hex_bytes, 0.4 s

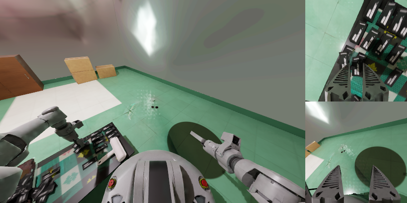R 307 511 302, 2 62 78, 86 39 -33, 119. L -593 698 356, -1 100 0, 94 1 -34, 47. Base. Camera 733, 0 59 81, 100 0 0

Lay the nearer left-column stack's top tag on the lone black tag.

80080080080080080002980E8168697F98027FB98C800800800
